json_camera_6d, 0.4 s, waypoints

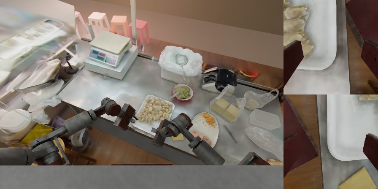R 100 265 901, -14 33 93, 43 -83 36, 69. L -53 205 947, 46 53 71, -42 84 -35, 69. Base. Camera 960, 0 -59 -81
{"right": {"position": [0.100, 0.265, 0.901], "rotation": [-0.893, -0.449, 0.023, 0.426, -0.831, 0.358], "gripper": 0.069}, "left": {"position": [-0.053, 0.205, 0.947], "rotation": [0.779, 0.139, -0.612, -0.423, 0.836, -0.348], "gripper": 0.069}, "base": [0.000, 0.000, 0.000]}

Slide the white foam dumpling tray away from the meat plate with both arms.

{"right": {"position": [0.096, 0.270, 0.922], "rotation": [-0.893, -0.449, 0.023, 0.427, -0.831, 0.358], "gripper": 0.052}, "left": {"position": [-0.042, 0.218, 0.961], "rotation": [0.779, 0.139, -0.612, -0.423, 0.836, -0.348], "gripper": 0.051}, "base": [0.000, 0.000, 0.000]}
